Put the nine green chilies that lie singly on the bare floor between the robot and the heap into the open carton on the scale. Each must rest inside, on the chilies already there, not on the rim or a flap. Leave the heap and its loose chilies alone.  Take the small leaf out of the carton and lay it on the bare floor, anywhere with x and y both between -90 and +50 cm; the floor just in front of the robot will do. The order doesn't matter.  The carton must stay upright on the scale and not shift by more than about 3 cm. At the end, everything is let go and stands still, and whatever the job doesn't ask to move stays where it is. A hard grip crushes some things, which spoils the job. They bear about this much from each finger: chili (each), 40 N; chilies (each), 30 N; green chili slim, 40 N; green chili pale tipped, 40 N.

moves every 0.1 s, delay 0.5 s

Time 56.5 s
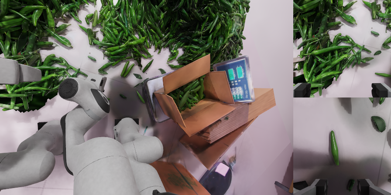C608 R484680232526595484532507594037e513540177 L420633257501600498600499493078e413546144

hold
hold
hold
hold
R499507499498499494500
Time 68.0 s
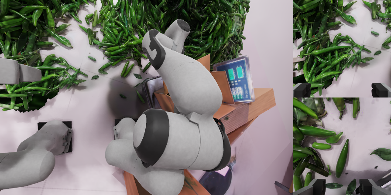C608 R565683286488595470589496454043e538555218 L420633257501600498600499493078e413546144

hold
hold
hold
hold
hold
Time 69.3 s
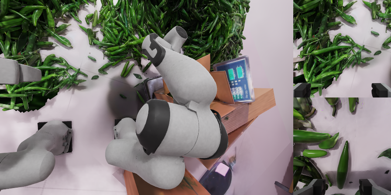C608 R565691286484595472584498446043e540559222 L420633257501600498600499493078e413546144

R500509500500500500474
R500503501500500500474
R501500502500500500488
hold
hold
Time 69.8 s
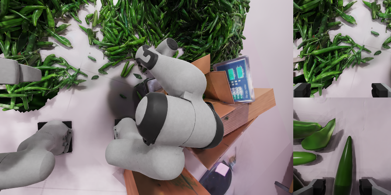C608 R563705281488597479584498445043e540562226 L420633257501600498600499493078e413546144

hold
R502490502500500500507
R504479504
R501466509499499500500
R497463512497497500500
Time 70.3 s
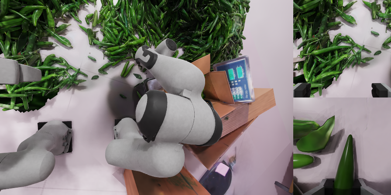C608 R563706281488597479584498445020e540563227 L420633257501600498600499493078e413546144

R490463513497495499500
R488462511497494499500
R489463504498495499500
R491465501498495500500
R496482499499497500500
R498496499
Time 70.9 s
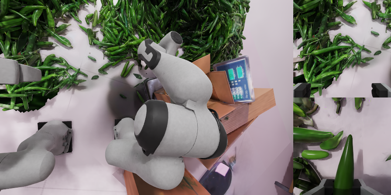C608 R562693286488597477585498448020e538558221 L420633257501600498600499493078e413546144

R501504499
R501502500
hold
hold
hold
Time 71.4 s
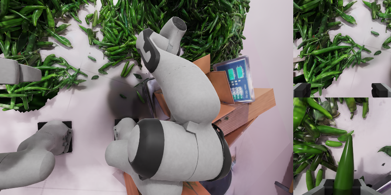C608 R558678288490596474589497455020e534552214 L420633257501600498600499493078e413546144

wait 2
R492484493500495500500
R484468487501491500500
R475449480502487500500
R474444478502485501500
R477444477501484501500
R480443478501484501500
R484441477502483501500
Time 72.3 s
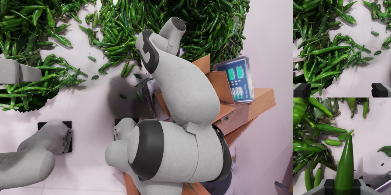C608 R556676287491596473591497459020e533551211 L420633257501600498600499493078e413546144

R487440476502482502500
R497443475501482502500
R504447476501483502500
R514458478501484502500
R519465479501484502500
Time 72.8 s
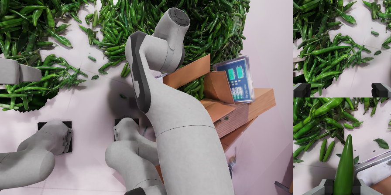C608 R545646276497597475599499486020e526541185 L420633257501600498600499493078e413546144

R531477479501483502500
R540482479501483502500
R552490474502482503500
R557495472502481503500
R559502470502481503500
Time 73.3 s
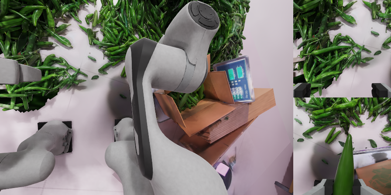C608 R546620264502598478598502518020e523540161 L420633257501600498600499493078e413546144

R557506470502481503500
R555512469502482503500
R555515468502483502500
R550522469502485502500
R545526472502486502500
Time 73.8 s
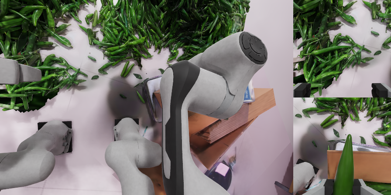C608 R570613251504598482587505549020e524542150 L420633257501600498600499493078e413546144

R535531478501489501500
R529533483501491500500
R515532492500494500500
R509530495
R503522500
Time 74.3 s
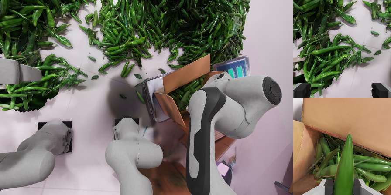C608 R597620234504599487568507573020e527544145 L420633257501600498600499493078e413546144

R502517501
R501508501
R501502501
hold
hold
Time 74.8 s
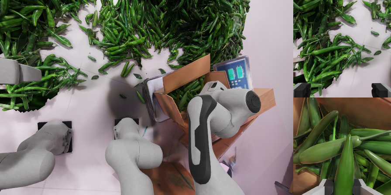C608 R606636227505599488560507580020e530543148 L420633257501600498600499493078e413546144

hold
hold
R501500500500500500514
R501500500500500500511
R500500500500500500507
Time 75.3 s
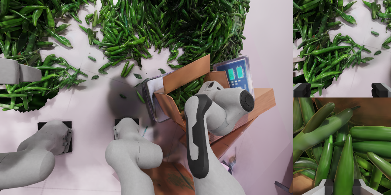C608 R607639228505599488560507580020e531542150 L420633257501600498600499493078e413546144

hold
hold
hold
hold
R500487501
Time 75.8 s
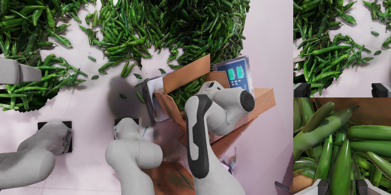C608 R607639228505599488560506580031e531542150 L420633257501600498600499493078e413546144

R499474501
R491463507500503500500
R483464512500506500500
R471469524500510500500
R464470531500513500500
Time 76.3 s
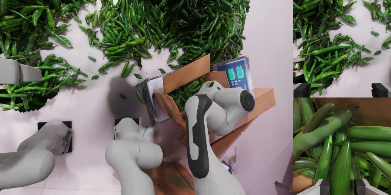C608 R607639228505599488560507580029e531542150 L420633257501600498600499493078e413546144

R455475536499515500500
R452479537499517499500
R451488539499519499500
R451492540499519499500
R451499539499520500500
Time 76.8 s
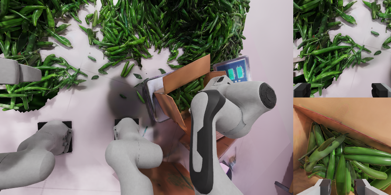C608 R599623235504599488568506573029e528543147 L420633257501600498600499493078e413546144

R450504539499521500500
R455514534499521500500
R459521531499520499500
R463534527499522499500
R464542525499523500500
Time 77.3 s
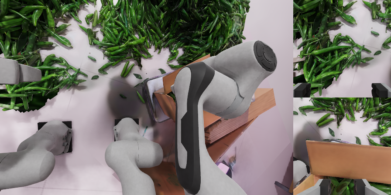C608 R575615255502599485588505547029e527541154 L420633257501600498600499493078e413546144

R468551522499523500500
R472554520499522500500
R477557517499522500500
R480559517499522500500
R486560515499521500500
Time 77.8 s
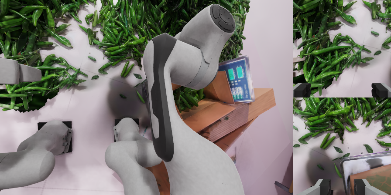C608 R553626272496599483599505509029e526539169 L420633257501600498600499493078e413546144

R488559514500521500500
R494555510500520501500
R497551507501518501500
R501542504501516501500
R502537503501514501500
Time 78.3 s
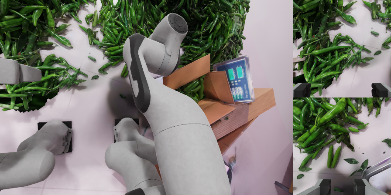C608 R540655281490598483595504468029e527541190 L420633257501600498600499493078e413546144

R503528500501511501500
R504523500502509501500
R502511500501505501500
R500502500
R499497501
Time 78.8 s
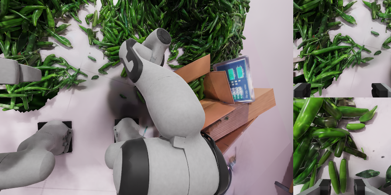C608 R538682284484598487579505439029e528548209 L420633257501600498600499493078e413546144

R499498500
R500499499
hold
hold
hold
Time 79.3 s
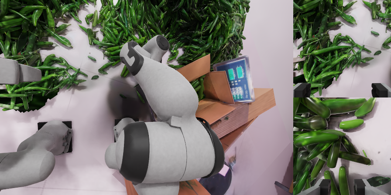C608 R540690284482598490572506431029e529552215 L420633257501600498600499493078e413546144

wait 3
R497506498504500496500
R495512496508500492500
R492523493510500489500
R492530494508500490500
R497531499505500494500
R499529502502500497500
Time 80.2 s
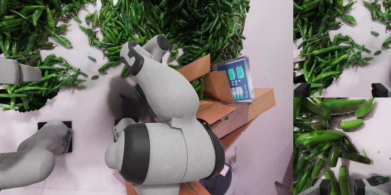C608 R540690284482598490572507431029e529552215 L420633257501600498600499493078e413546144

R501520503
R500515503
R498508500
R497503499
R495500495
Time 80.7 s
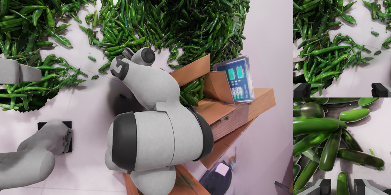C608 R536702282496600503573505432029e526556221 L420633257501600498600499493078e413546144

R494500492
R492500491
R492500492
R495500496500500501486
R498500498500500501486
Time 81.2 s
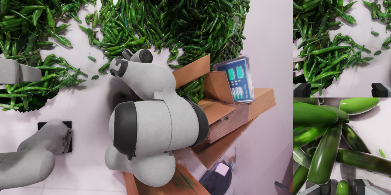C608 R536707282496600503573505432029e527560226 L420633257501600498600499493078e413546144

R501500501500500500494
hold
hold
hold
R501488500
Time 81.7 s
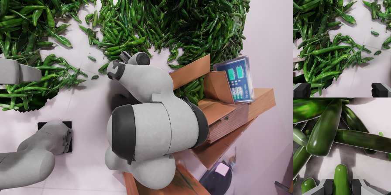C608 R532707278495600503573505432019e526559225 L420633257501600498600499493078e413546144

R501477500
R499461497
R499455494499502499500
R498453491499503498500
R496453491500504497500
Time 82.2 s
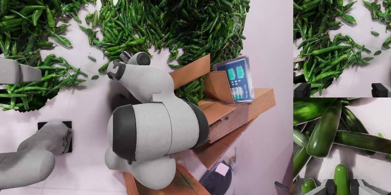C608 R533706278495600503573505432017e526558223 L420633257501600498600499493078e413546144

R497459490500504498500
R498464490500504498500
R500481495
R499494498
R500504500
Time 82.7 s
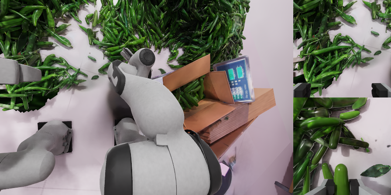C608 R532686277497600503571504430017e523547207 L420633257501600498600499493078e413546144

R500503501
hold
hold
hold
R503483509500500498500
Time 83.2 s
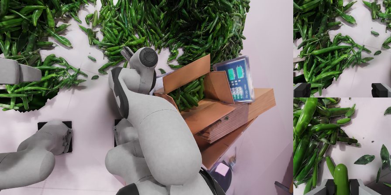C608 R531674274499600503568503427017e525542191 L420633257501600498600499493078e413546144

R507465518500501497500
R512445524499502496500
R516440523499502496500
R520440519500502495500
R522440516500503495500
R527442504500503496500
R531445497501503496500
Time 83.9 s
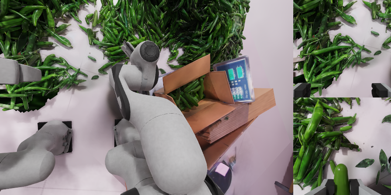C608 R533666280502600504567502426017e526541188 L420633257501600498600499493078e413546144

R537450484503503496500
R542452476504503496500
R545460466504502496500
R545467462504502496500
R544482457504502496500
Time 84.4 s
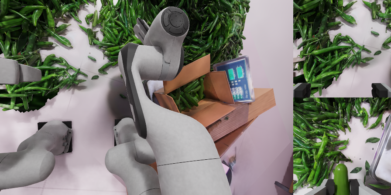C608 R544635287509600504563498423017e528540174 L420633257501600498600499493078e413546144

R544490454505501495500
R543502449506500495500
R540509447507500495500
R534520446505500495500
R528524448505500495500
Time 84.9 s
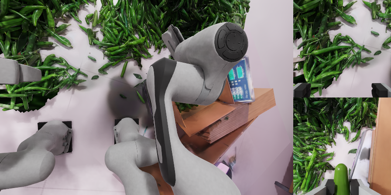C608 R566614273515598511559500419017e529542153 L420633257501600498600499493078e413546144

R519529457504500496500
R514531464504500497500
R507531479
R504530488
R501523497
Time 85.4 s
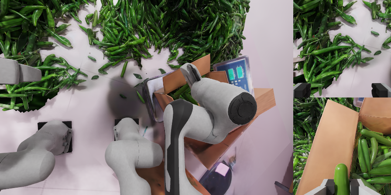C608 R586617247523595520558503419017e523550132 L420633257501600498600499493078e413546144

R502518500
R501508501
R501503500
hold
hold
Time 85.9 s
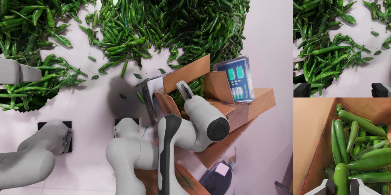C608 R591633234525594524558505419017e517554125 L420633257501600498600499493078e413546144

hold
hold
hold
hold
hold
R500500499500500499520
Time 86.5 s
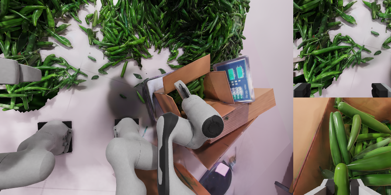C608 R591636234526594524558504419017e518552128 L420633257501600498600499493078e413546144

R500500499500500499520
R499500500500500500513
hold
hold
hold
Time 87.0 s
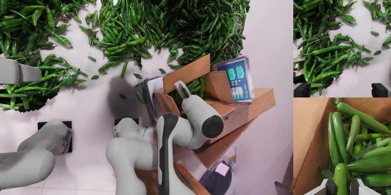C608 R591636234526594524558504419020e518552128 L420633257501600498600499493078e413546144

hold
hold
R498486498
R496472496
R487463501499498500500
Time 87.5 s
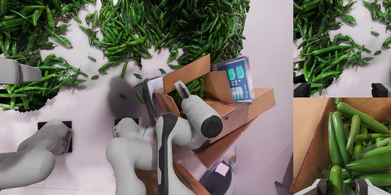C608 R591636234527594524558504419034e518552127 L420633257501600498600499493078e413546144

R480467507498497501500
R466474520496495503500
R459474527496494503500
R450480534495492503500
R447487537494492503500
R446497539493491504500
R446500540493491503500
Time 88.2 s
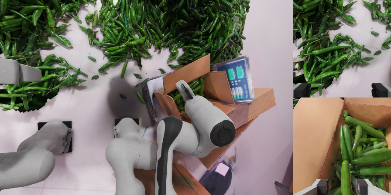C608 R585622236525594523561503421034e516557121 L420633257501600498600499493078e413546144

R447509537493491503500
R447516535493491503500
R451529532494491503500
R455536530494491502500
R464546522495492503500
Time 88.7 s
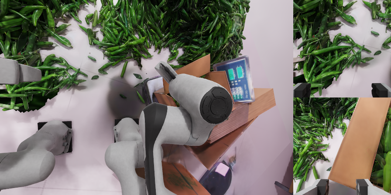C608 R558615254516597517573500432034e525552129 L420633257501600498600499493078e413546144

R469550518495492503500
R479558511496492504500
R483564508496492504500
R488568505496492504500
R491567504496492503500
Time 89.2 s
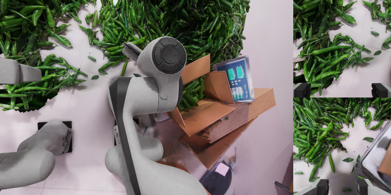C608 R532628270508599507584497446034e529542151 L420633257501600498600499493078e413546144

R494561502497493503500
R495557501497494503500
R497548500497495502500
R497542501497496502500
R498532502499497501500
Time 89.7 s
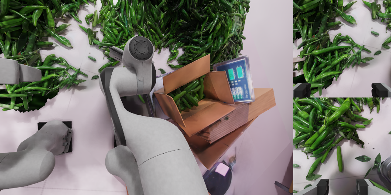C608 R522659274502600499591498459034e526540178 L420633257501600498600499493078e413546144

R499527501499498501500
R500515500
R500506501
hold
hold
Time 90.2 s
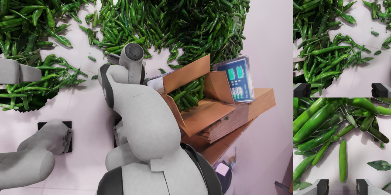C608 R520684273498600493595500469034e520545201 L420633257501600498600499493078e413546144

hold
hold
R502515498503499499500
R503530497505499498500
R503541497505499498500
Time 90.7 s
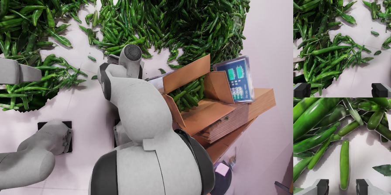C608 R519689274498600493595500470034e519548208 L420633257501600498600499493078e413546144

R501538499
R500525503
R500518503
R500509502500500500483
R499504501500500500483
R500500501500500500492
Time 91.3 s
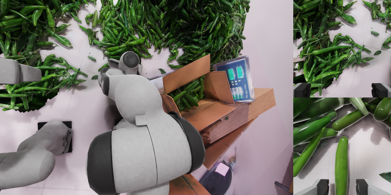C608 R520701272500600497596499471034e517553217 L420633257501600498600499493078e413546144

hold
hold
hold
R500488500
R500476500
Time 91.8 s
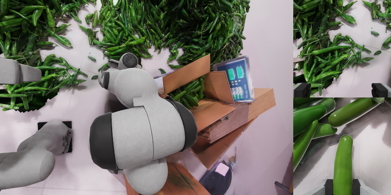C608 R520707273500600498596500471019e517558223 L420633257501600498600499493078e413546144

R500461500
R501456499
R504454500498501499500
R505454500
R505458500497500499500
R504463500
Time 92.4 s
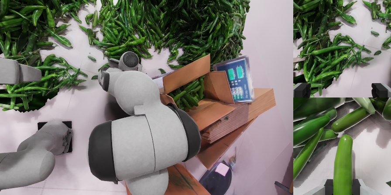C608 R520701273499600498596500471019e518554218 L420633257501600498600499493078e413546144

R503481500
R501494501
R500504499
R500503500
hold
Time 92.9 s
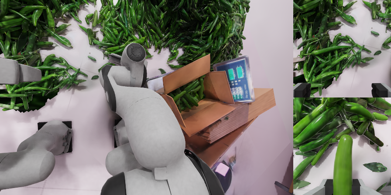C608 R522678274499600495596499471019e521543198 L420633257501600498600499493078e413546144

hold
R502481500498500499500
R504461501497500499500
R509438501496501499500
R512433499496501499500
